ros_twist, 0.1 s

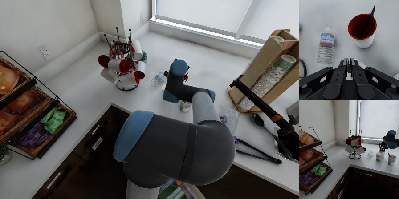R 639 -439 172, 46 -31 -83, -83 -50 -27, 7. Camera 147 4 817, 52 -30 -80, -49 -87 0

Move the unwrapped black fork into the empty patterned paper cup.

twist: {linear: {x: 0.000, y: 0.000, z: 0.000}, angular: {x: 0.00, y: 0.00, z: 0.00}}
gripper: {position: 0.047}
